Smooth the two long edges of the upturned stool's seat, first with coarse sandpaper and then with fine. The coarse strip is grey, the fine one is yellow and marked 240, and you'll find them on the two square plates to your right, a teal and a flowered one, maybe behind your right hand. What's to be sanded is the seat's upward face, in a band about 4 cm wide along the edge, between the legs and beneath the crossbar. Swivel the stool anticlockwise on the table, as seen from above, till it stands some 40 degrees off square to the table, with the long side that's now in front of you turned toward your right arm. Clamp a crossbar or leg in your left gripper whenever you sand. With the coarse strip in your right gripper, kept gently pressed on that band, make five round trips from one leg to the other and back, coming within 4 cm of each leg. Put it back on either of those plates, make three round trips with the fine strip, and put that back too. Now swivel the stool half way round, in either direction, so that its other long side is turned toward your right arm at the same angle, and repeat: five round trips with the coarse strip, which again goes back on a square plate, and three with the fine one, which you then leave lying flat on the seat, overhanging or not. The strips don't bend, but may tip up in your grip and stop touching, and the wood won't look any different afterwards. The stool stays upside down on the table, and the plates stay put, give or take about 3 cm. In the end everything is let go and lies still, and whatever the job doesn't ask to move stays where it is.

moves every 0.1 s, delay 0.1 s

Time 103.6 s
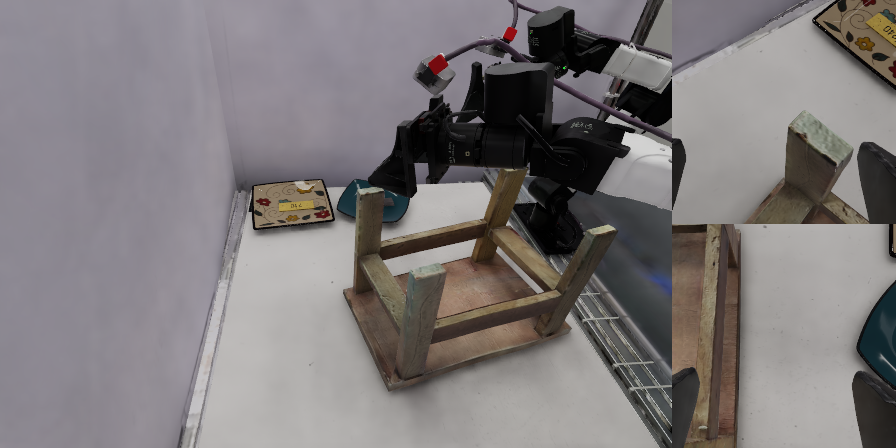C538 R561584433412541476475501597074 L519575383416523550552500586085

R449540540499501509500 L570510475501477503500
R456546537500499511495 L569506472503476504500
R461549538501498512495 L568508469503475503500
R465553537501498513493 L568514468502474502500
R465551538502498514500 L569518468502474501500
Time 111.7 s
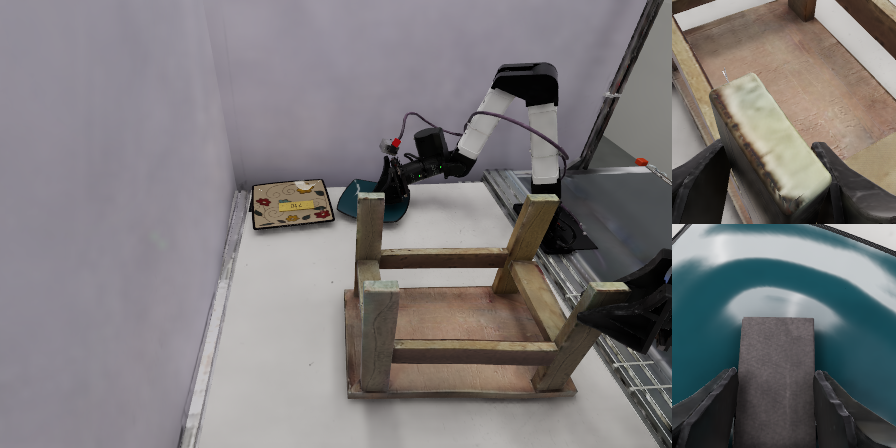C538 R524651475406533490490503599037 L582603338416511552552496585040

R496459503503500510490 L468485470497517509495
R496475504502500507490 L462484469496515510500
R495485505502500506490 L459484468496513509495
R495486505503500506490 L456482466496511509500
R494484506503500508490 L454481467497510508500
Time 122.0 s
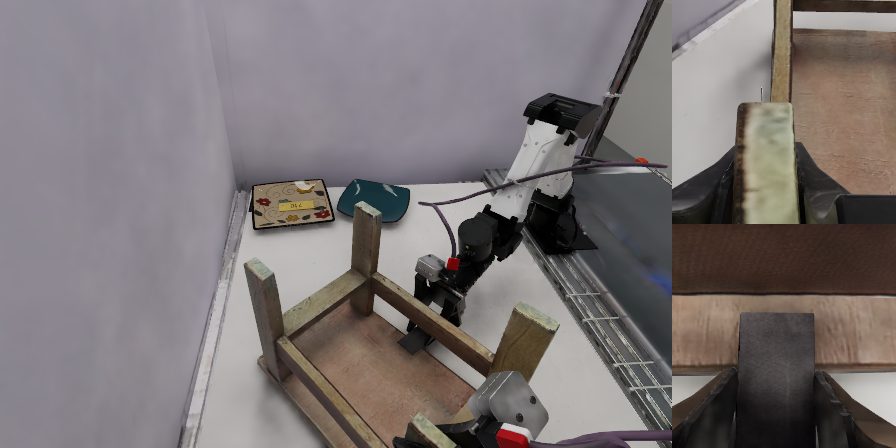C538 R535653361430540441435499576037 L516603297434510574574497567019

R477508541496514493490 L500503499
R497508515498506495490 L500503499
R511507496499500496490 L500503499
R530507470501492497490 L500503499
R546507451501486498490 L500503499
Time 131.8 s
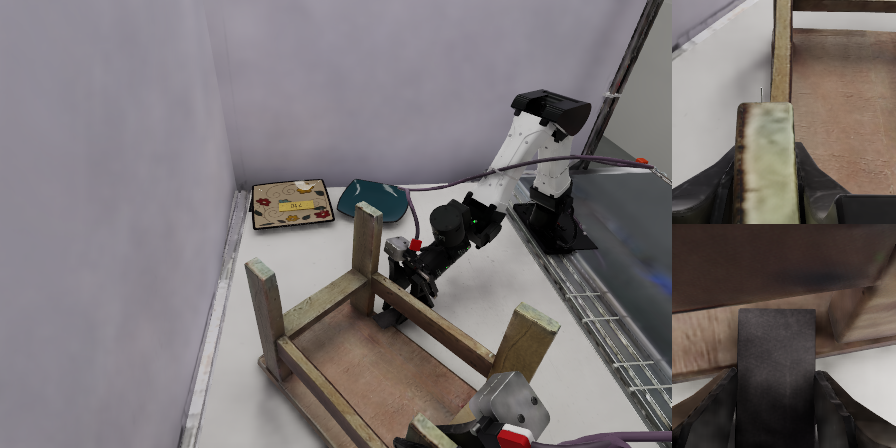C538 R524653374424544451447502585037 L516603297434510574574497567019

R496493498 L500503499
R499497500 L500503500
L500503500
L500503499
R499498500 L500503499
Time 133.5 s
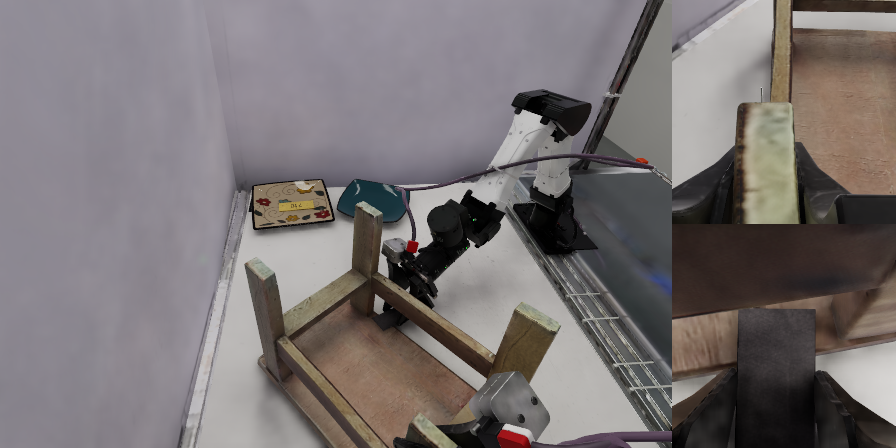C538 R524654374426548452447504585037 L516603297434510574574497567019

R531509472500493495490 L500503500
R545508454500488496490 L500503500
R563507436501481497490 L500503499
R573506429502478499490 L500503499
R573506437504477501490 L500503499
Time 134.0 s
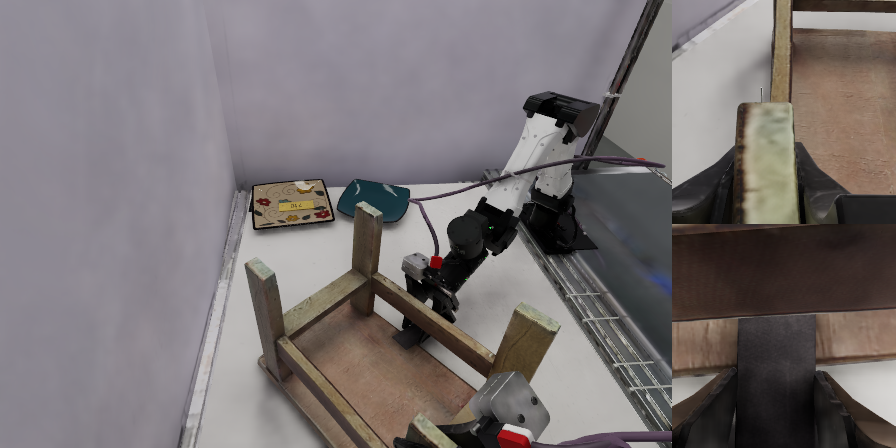C538 R533654363431548445440504580037 L516603297434510574574497567019

R569506446506477504490 L500503500
R553506463506482505490 L500503500
R539505475506486505490 L500503500
R512505495504495504490 L500503499
R492505508503501502490 L500503500
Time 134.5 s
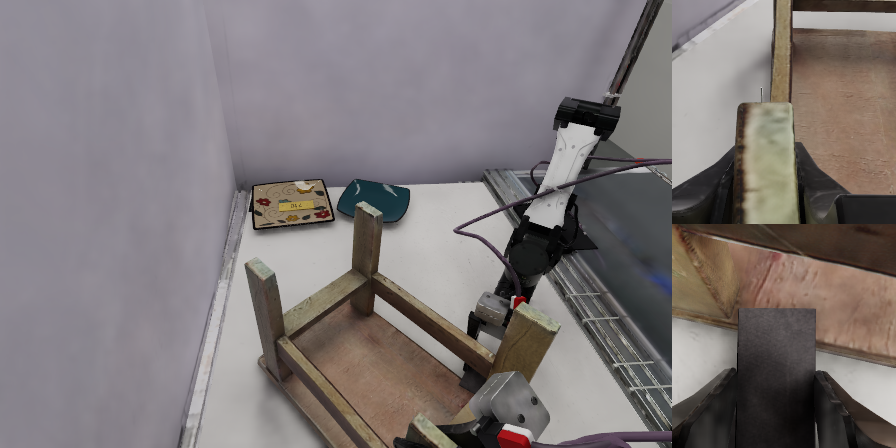C538 R558654340448548430419498559037 L516603297434510574574497567019

R469505527502508501490 L500503500
R452505541502513500490 L500503500
R434506560501520498490 L500503499
R428507571500523497490 L500503500
R437507571498524494490 L500503500
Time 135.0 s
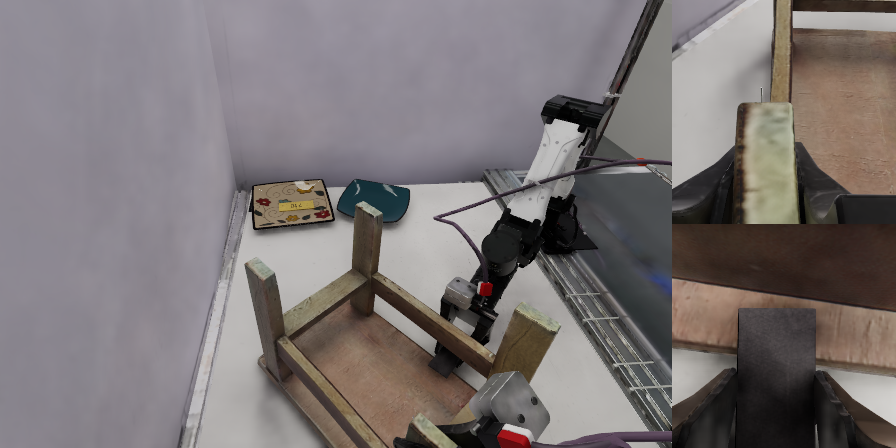C538 R544654352439548437427497569037 L516603297434510574574497567019

R446508569496524492490 L500503500
R464509553495519492490 L500503499
R477508538494515493490 L500503499
R490506519496509495490 L500503500
R498505507497505496490 L500503500
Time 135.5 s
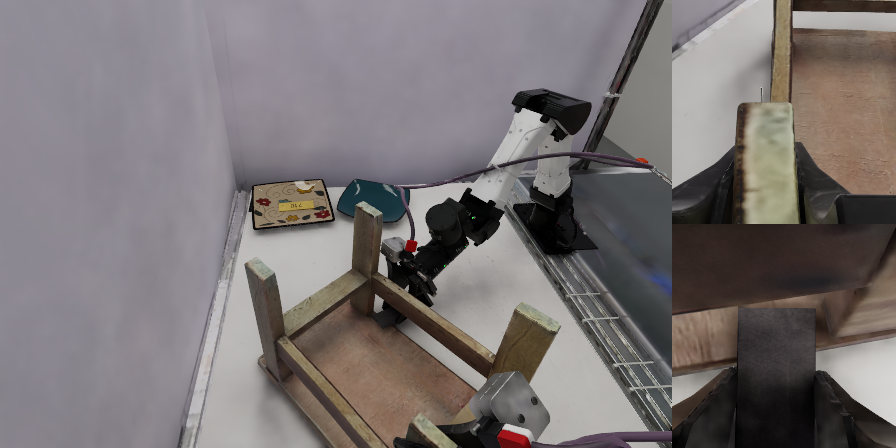C538 R524654375426548453448503585037 L516603297434510574574497567019

R496490493496500506490 L500503499
R491474483494497514490 L500503500
R491474484495497514490 L500503500
R494480487496498512490 L500503500
R497489491498499507490 L500503500
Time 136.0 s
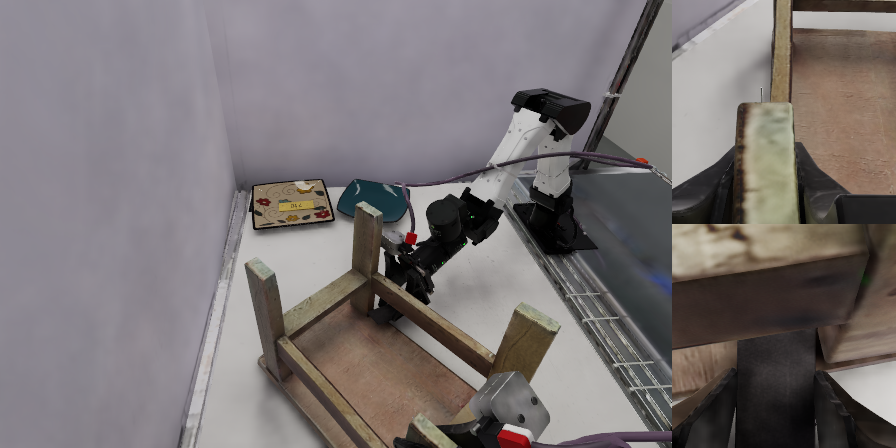C538 R522651374424543451447504585037 L516603297434510574574497567019

R499493494498500505490 L500503500
R500496496499500503490 L500503500
R500497496 L500503500
R500499497 L500503499
L500503499
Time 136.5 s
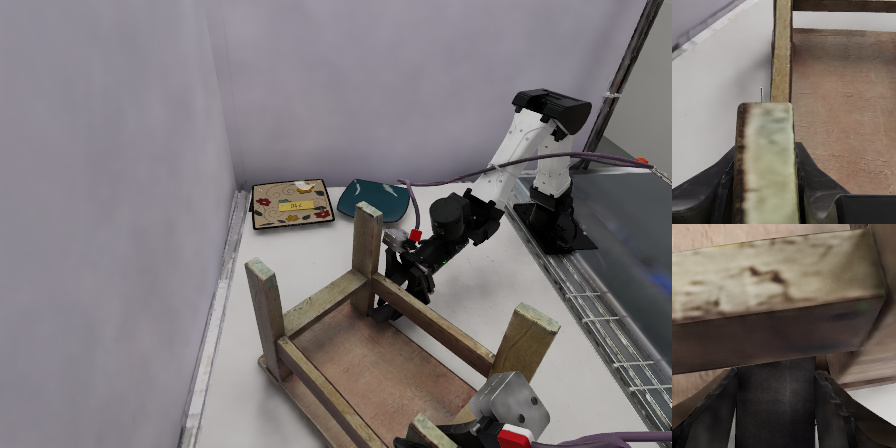C538 R521648372423537449446503584037 L516603297434510574574497567019

R500502501 L500503500
R500504502 L499503500
R501505502 L500503500
R501505502 L500503499
R501505502 L500503500
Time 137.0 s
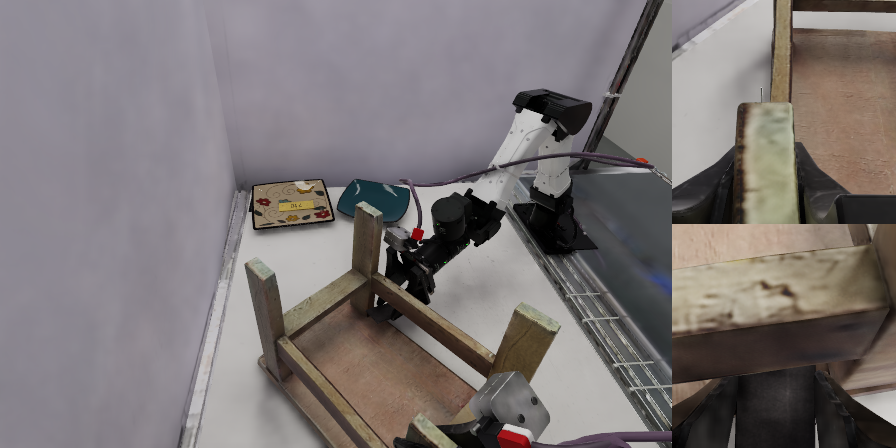C538 R521646371422536449446502584037 L516603297434510574574497567019

R502505501 L500503500
R507502505 L500503500
R513498510 L499503500
R526489519 L500503499
R537476527500498500490 L500503499
R531463537500497501490 L500503500
R522461544500497501490 L500503500
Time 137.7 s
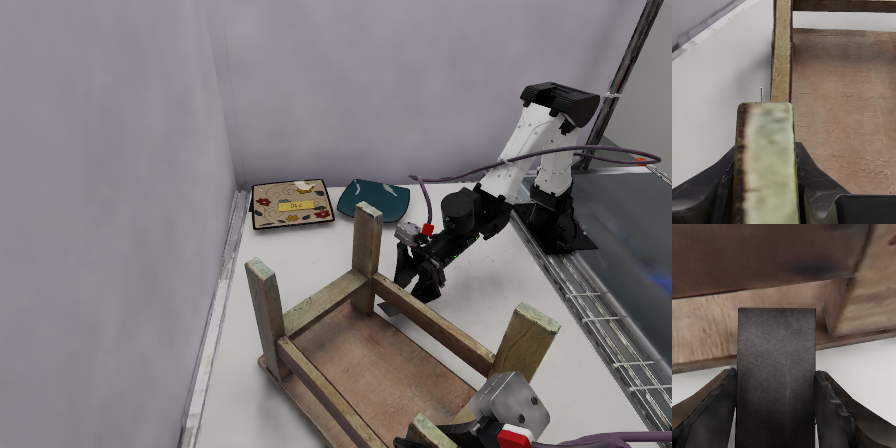C538 R527647375423538450446502584037 L516603297434510574574497567019

R504471557502498499490 L500503500
R492487572505500495490 L500503500
R488498579506502492490 L500503500
R490503580506503491490 L500503500
R496504578505504490490 L500503500
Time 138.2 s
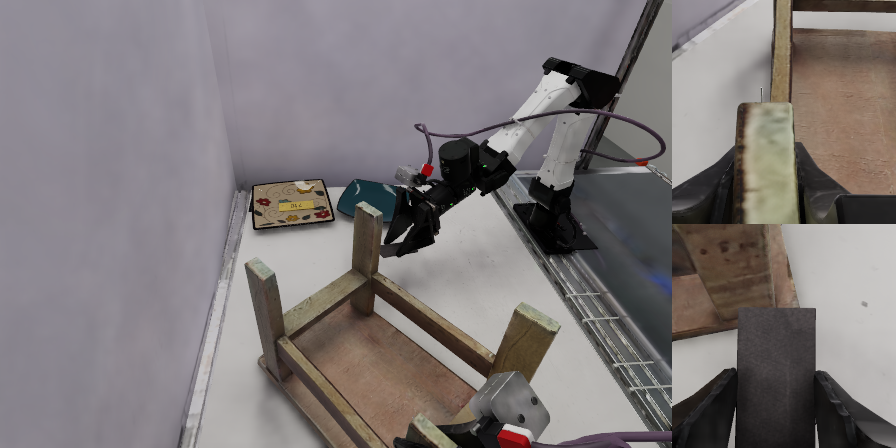C538 R525630401418534454451499587037 L516603297434510574574497567019

R500502577504505491490 L500503500
R504504578503507491490 L500503500
R507504578502508491490 L500503500
R509506579501509491490 L500503500
R510507578501510491490 L500503500
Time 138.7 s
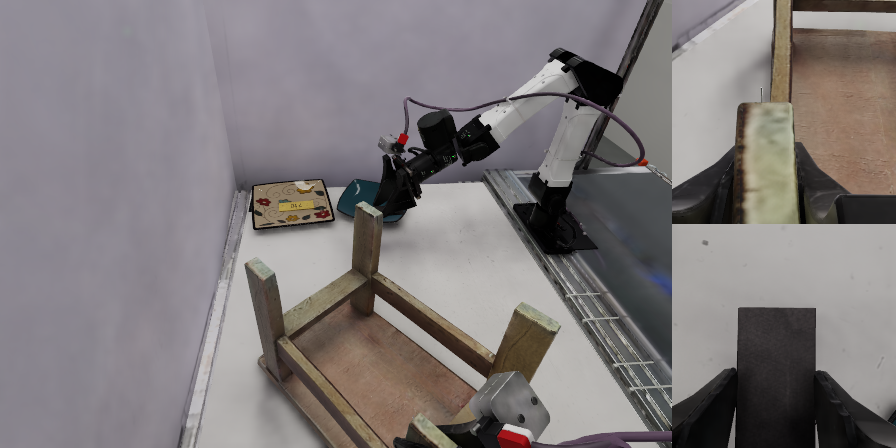C538 R522630435414542470466498594037 L516603297434510574574497567019

R509507578501510491490 L500503500
R507504578500511492490 L500503500
R503508569499510493490 L500503499
R502518561498509493490 L500503500
R500539536497505492490 L500503500
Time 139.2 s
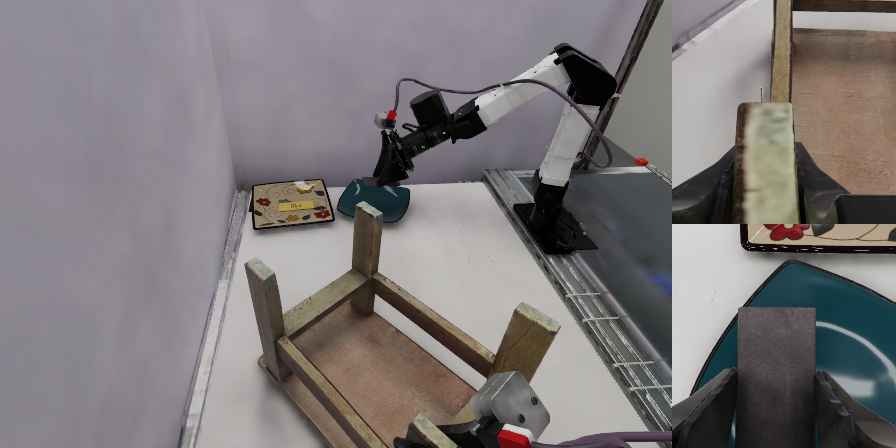C538 R523631468413547489486496599037 L516603297434510574574497567019

R498551518497502493490 L500503500
R494547503497499497490 L500503500
R493541499 L500503500
R496531498 L500503500
R496521497499498502490 L500503499
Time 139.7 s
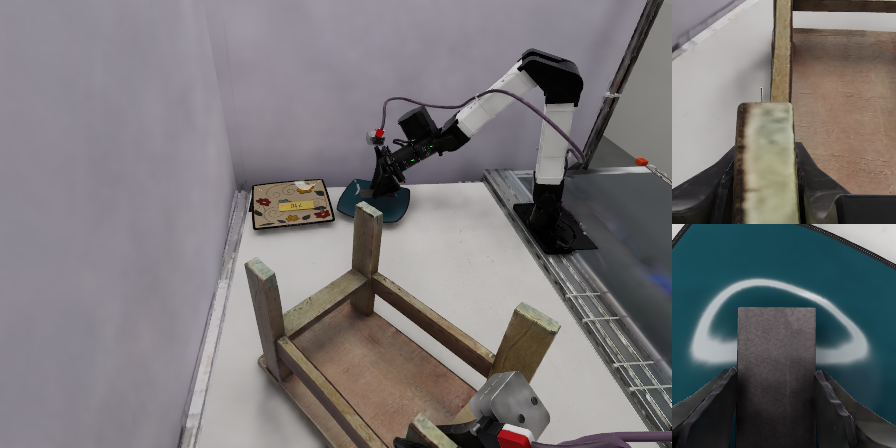C538 R523648476416554493491499600037 L516603297434510574574497567019

R498513497499498502490 L500503500
R499510496 L500503500
R502509495 L500503500
R503510495498498499490 L500503500
R505510494497498498525 L500503500
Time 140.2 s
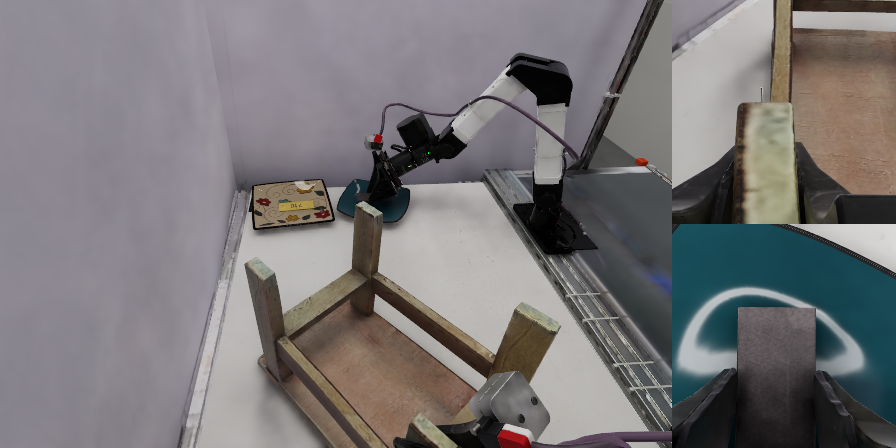C538 R521651476414551494491498600037 L516603297434510574574497567019

R505510494497498497525 L500503500
R506511494497498497525 L500503500
R506511494497498497500 L500503500
R505510494497498497500 L500503499
R504508495497498498500 L500503500
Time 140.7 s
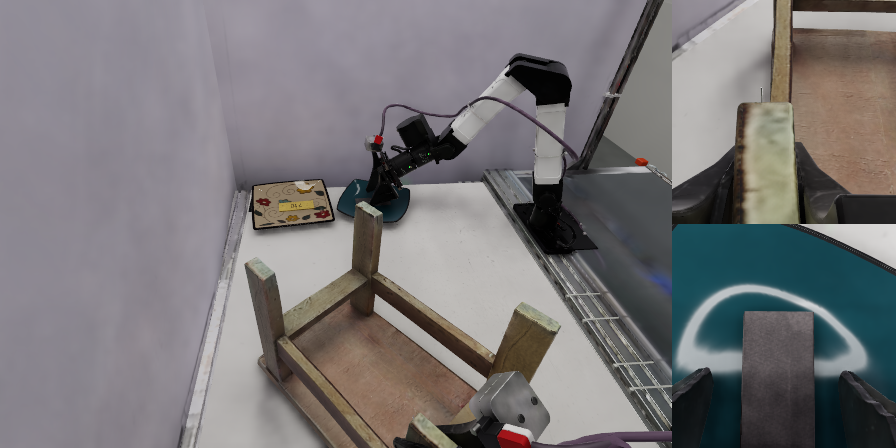C538 R521652476415551493491498600061 L516603297434510574574497567019

R502503496 L500503500
R502501498 L500503500
L500503500
L500503500
L500503500
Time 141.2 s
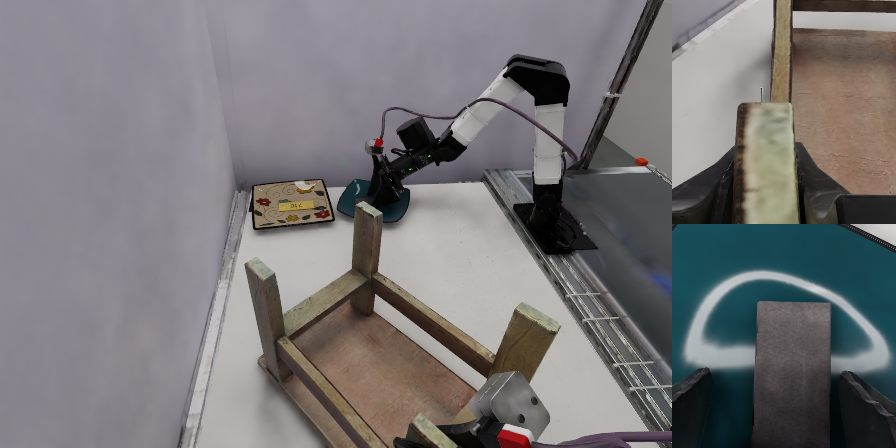C538 R522653475415552490488500599061 L516603297434510574574497567019

L500503500
L500503500
L499503500
L500503500
L500503500
L500503500
L499503500
L500503500
L500503500
R500489498498500502500 L499503500
R500477496496500505500 L500503500
R499452496495500512500 L500503500
R498428497495500519500 L500503500
R484426501498501521500 L500503500
R471435505500502520500 L500503500
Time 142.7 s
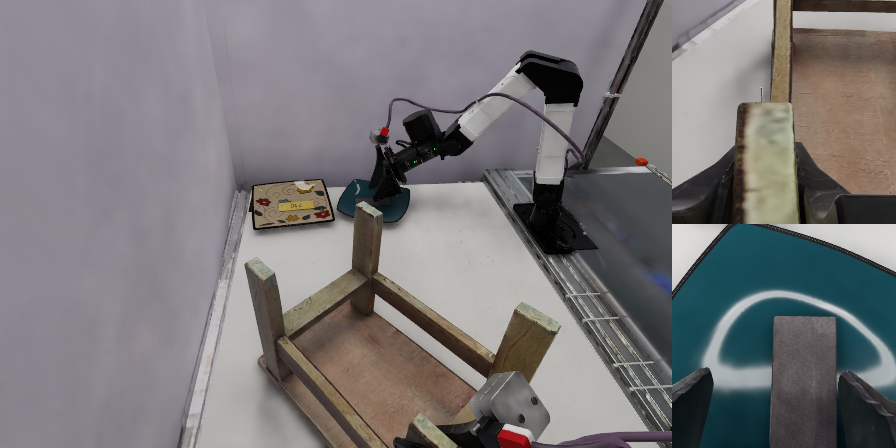C538 R522643473411544489489503599061 L516603297434510574574497567019

R445468503501501513500 L500503499
R423489504502500509500 L500503500
R410502499502499506500 L500503500
R411509496502498505500 L500503500
R425503496502499505500 L500503500
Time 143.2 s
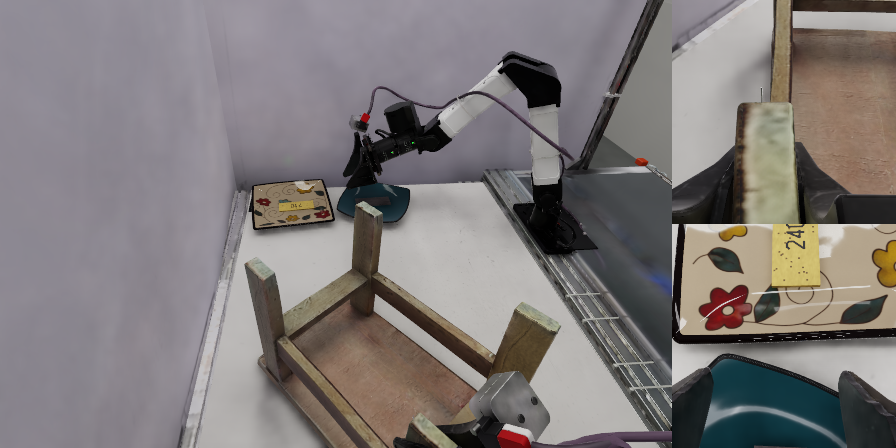C538 R501638474407535487487503599061 L516603297434510574574497567019

R435498498502500505500 L500503500
R454496499502500504500 L500503500
R467497498 L500503499
R481498498 L500503499
R487496498 L500503500
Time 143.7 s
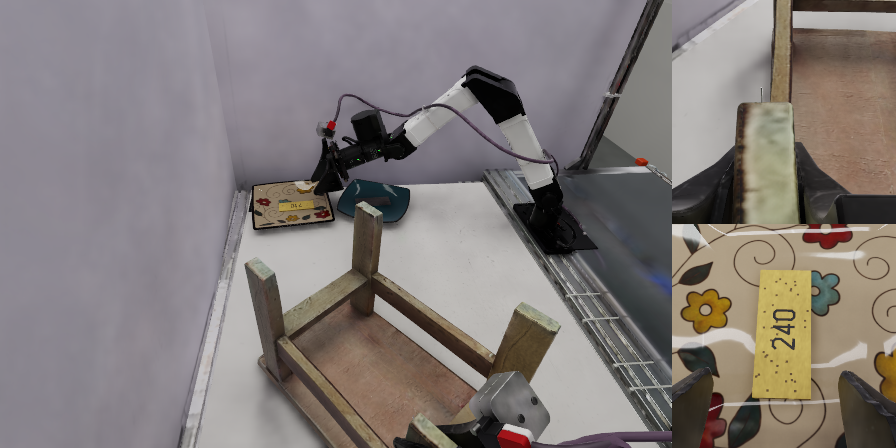C538 R482640474407532485484501599061 L516603297434510574574497567019

R490494498 L500503500
R490493498 L500503500
R491493498 L500503500
R491493498 L500503500
R492494498 L500503500
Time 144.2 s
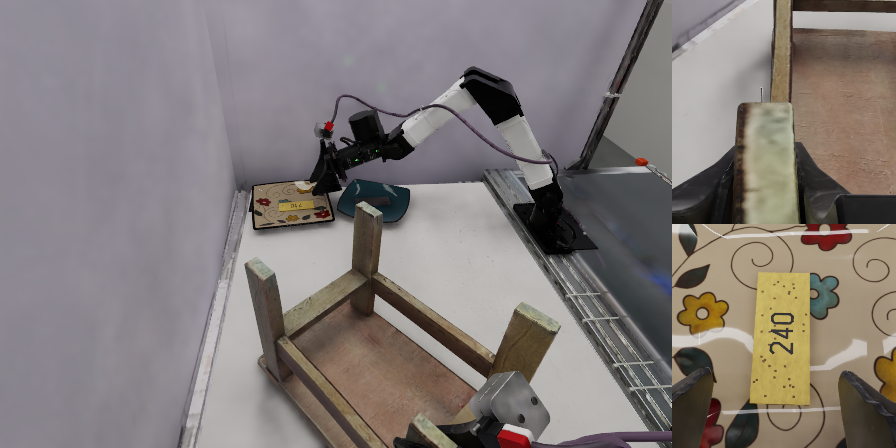C538 R482641474407533485485501599061 L516603297434510574574497567019

R495497499 L499503499
L500503500
R500502501 L500503500
L500503500
L500503500
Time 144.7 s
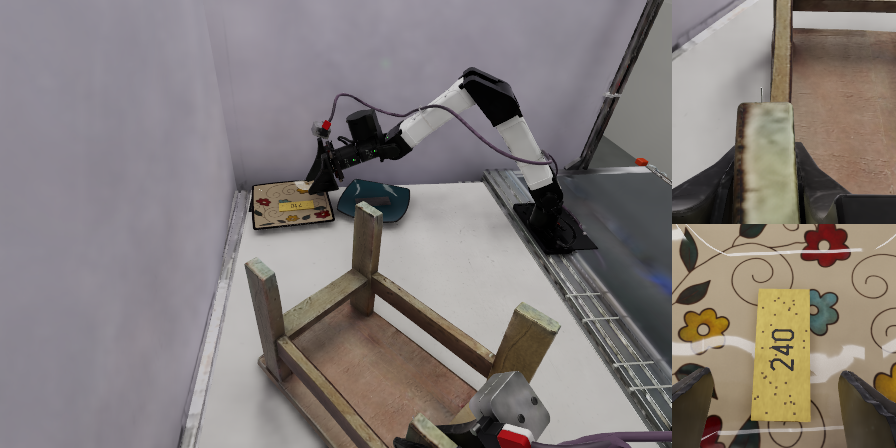C538 R479639473406531486485500599061 L516603297434510574574497567019

L500503499
L500503500
R495505500 L500503500
R489510499 L500503500
R477522498500501500500 L500503500
R468531495 L500503500
R470533494 L500503500
R476531495 L500503500
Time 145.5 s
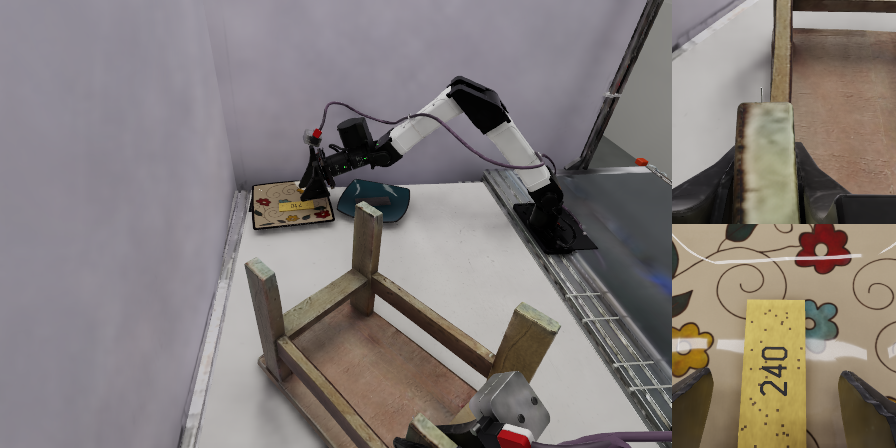C538 R472647473406532487486500599061 L516603297434510574574497567019

R486521498 L499503500
R489510502500501504500 L500503500
R495509501 L500503500
R498510500 L500503499
R500507500 L500503500
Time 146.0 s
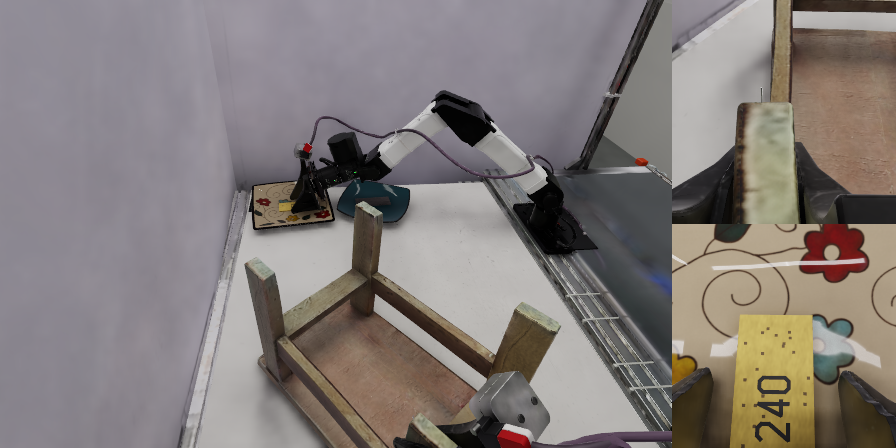C538 R467654472406531487486500599061 L516603297434510574574497567019

R501504500 L500503500
R502504500 L500503500
R502505500 L500503500
R502505500 L500503499
R502505500 L499503500
R502505500 L500503500
R502505500 L500503500
R502505500 L500503500
R502504499 L500503500
R502504499 L500503500
R502504499 L499503500
R502504500 L499503500
R502504500 L500503499
R502504500 L500503500
R502501500500500498492 L500503500
R501499500500501498492 L499503500
R502498499500500498460 L500503500
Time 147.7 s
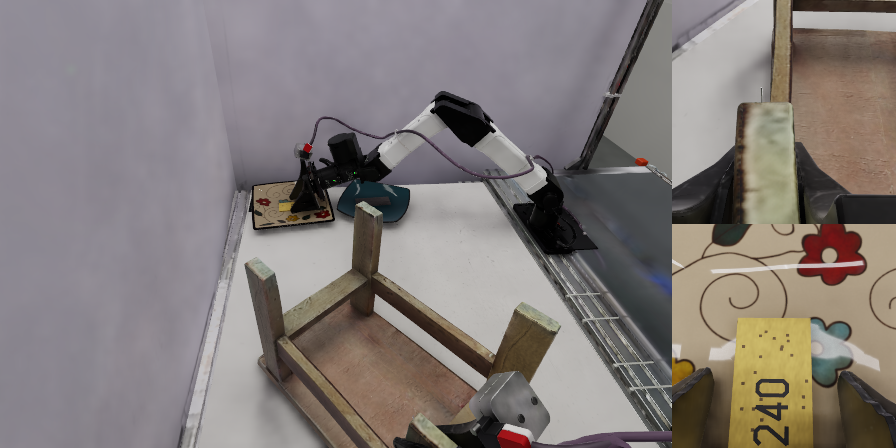C538 R467654472405530487486500599060 L516603297434510574574497567019

R502499498500499498460 L500503499
R502499497500499498460 L500503500
R502498496500498498463 L500503500
R502498496500498498463 L500503500
R502498496500498498463 L500503500
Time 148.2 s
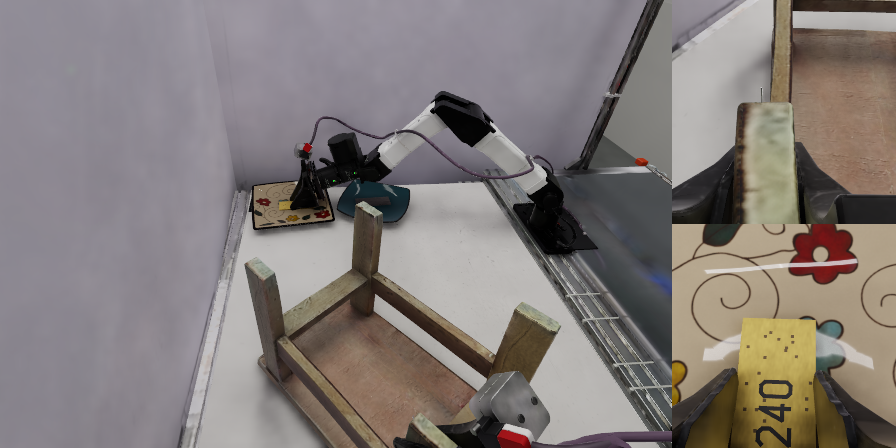C538 R467654473405530489488500599037 L516603297434510574574497567019

R502482496499498501490 L500503500
R502465496498498503490 L500503500
R501455496498499505490 L500503500
R500445497499499508490 L500503500
R497447498500499510490 L500503500
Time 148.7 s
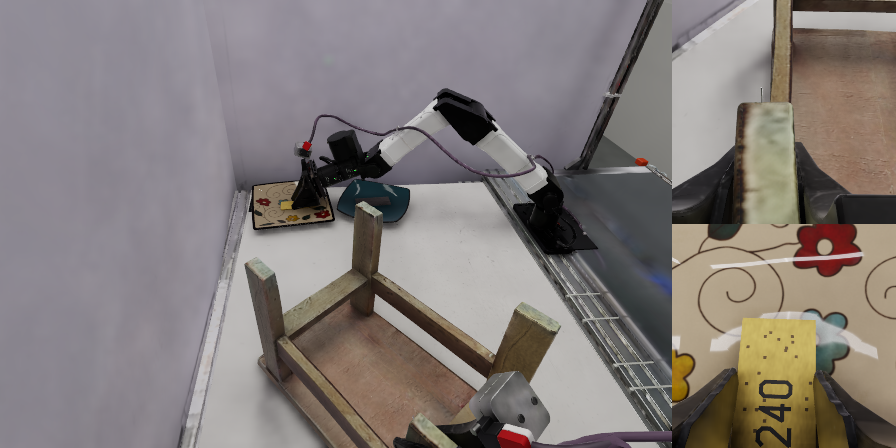C538 R468652473406533489489502599037 L516603297434510574574497567019

R496453499501499510490 L500503500
R496463499501498509490 L500503500
R497470499501498508490 L500503500
R496470499501498509490 L500503500
R495469500501499509490 L500503500
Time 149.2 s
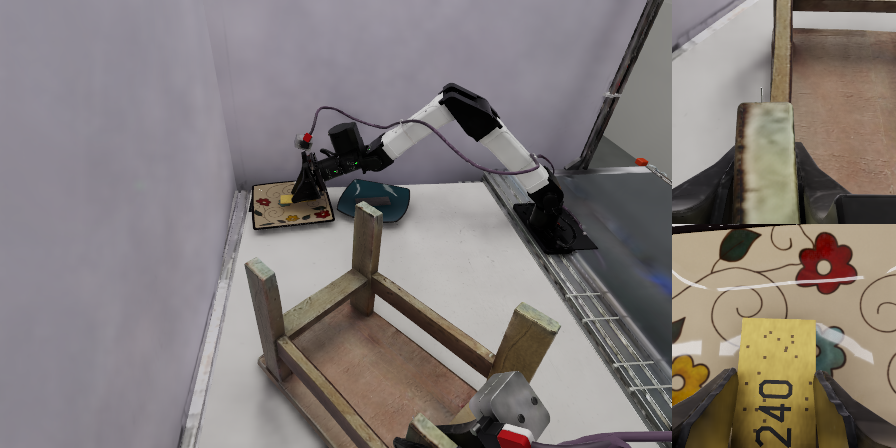C538 R468648472406532488489503599037 L516603297434510574574497567019

R495470500502499509490 L499503500
R495472501502499509490 L500503500
R496479501501499507490 L500503499
R498490501501500504490 L500503500
L500503500
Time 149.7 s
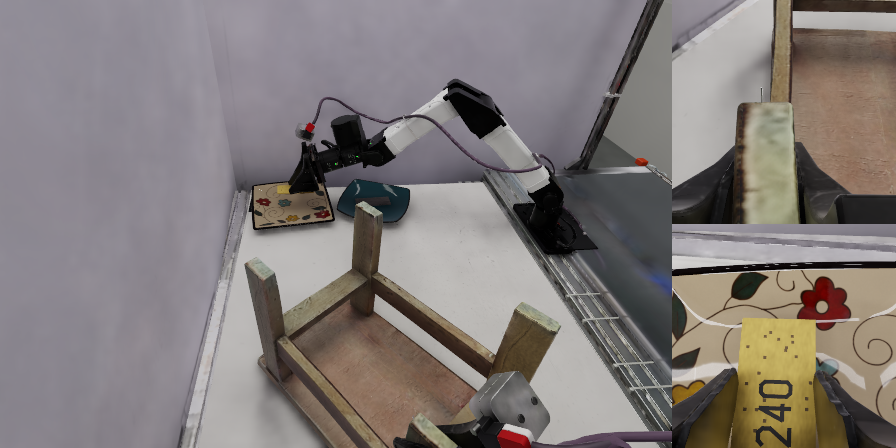C538 R467639472404525487487500599037 L516603297434510574574497567019

R501507502 L500503500
R501507502 L500503500
R500505502 L500503500
R500505502 L500503500
R500505502 L499503500
R500505502 L500503500
R500505501 L500503500
R500504501 L500503499
R500504501 L499503500
R507499495500499499490 L500503500
R513494488500498499490 L500503500
R530482472500495500490 L500503500
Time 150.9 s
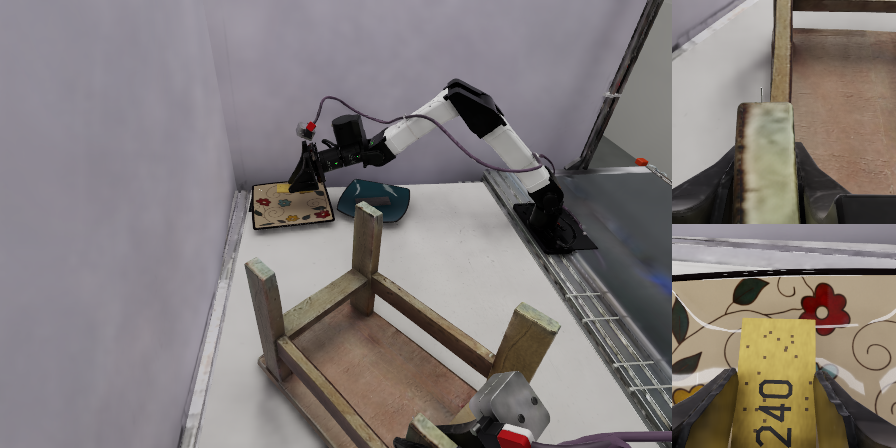C538 R467639472404524487487500599037 L516603297434510574574497567019

R541463458500493502490 L500503499
R549450445500491506490 L500503500
R549446440501490509490 L500503500
R552464439500490509490 L500503500
R555486441500490506490 L500503500
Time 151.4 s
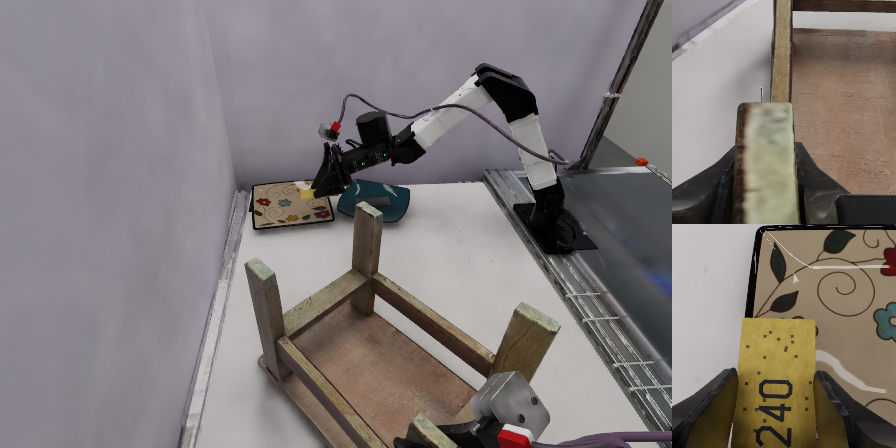C538 R486633456406527479479501598037 L516603297434510574574497567019

R557501442499491505490 L500503500
R556504443499492505490 L499503500
R554498444499493506490 L500503500
R550492445499494508490 L500503500
R546492444498495509490 L500503500
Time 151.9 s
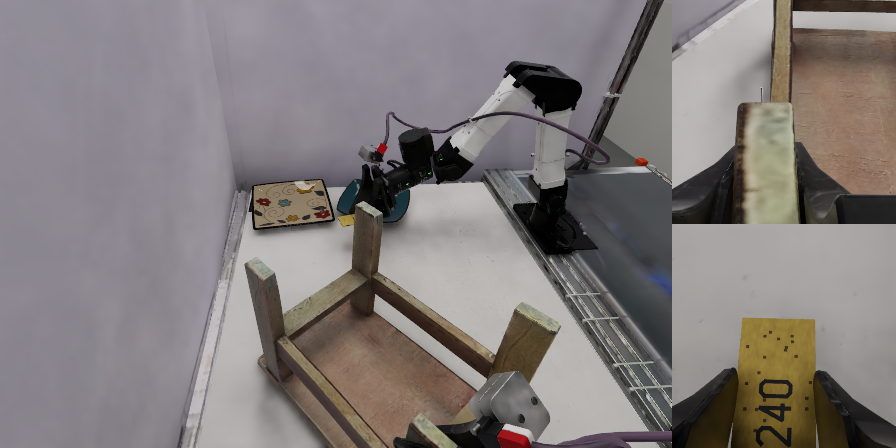C538 R510637432410529467466502594037 L516603297434510574574497567019

R543495442498496509490 L500503500
R538501439497496508490 L500503500
R534504437497497507490 L500503500
R529504434496497508490 L499503500
R526507432496496507490 L500503499
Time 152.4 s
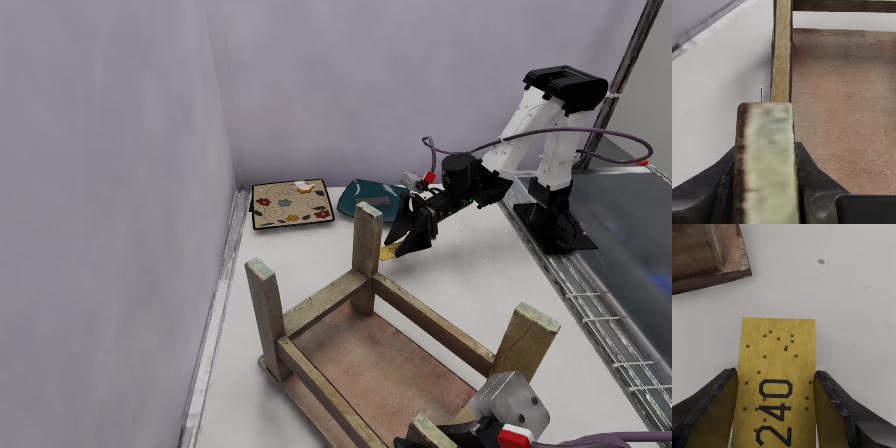C538 R529640406414524456454500589037 L516603297434510574574497567019

R521514432496495505490 L500503500
R518517433497495503490 L500503500
R497510442497497502490 L499503500
R477499447497498501490 L500503499
R460492463497501499490 L500503500
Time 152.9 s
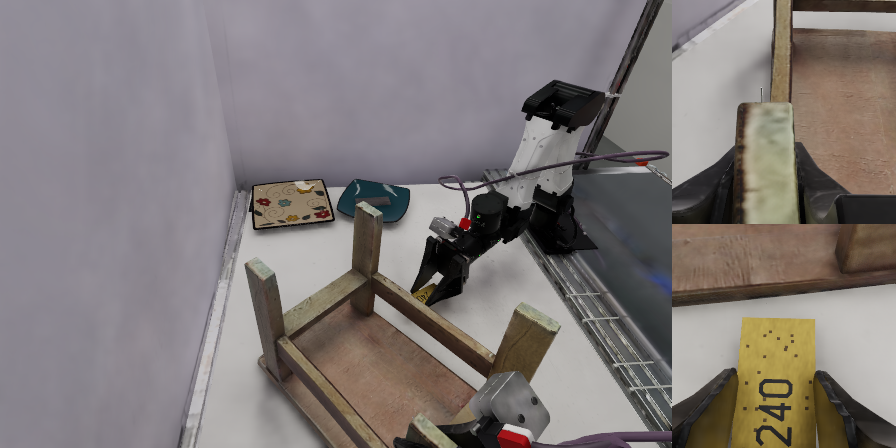C538 R538648378420522445443499582037 L516603297434510574574497567019

R459498477500502495490 L500503500
R468511493503503491490 L500503500
R475521501505503489490 L500503500
R483522506505503489490 L500503499
R487519504505502491490 L499503500
